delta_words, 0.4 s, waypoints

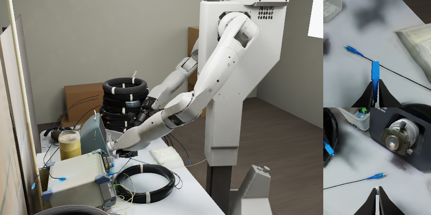R -174 803 1722, -47 70 -54, -73 3 68, 4. L -166 840 1573, 13 56 82, 99 -13 -7, 7. Base. Camera 935, 0 34 94, 100 0 0

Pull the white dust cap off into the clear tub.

R left 21 up 10 away 38 tipaway 4 cw 12 tipright 3 close 4 L left 4 up 4 away 8 tipaway 5 ccw 12 tipright 10 close 7 B500500500
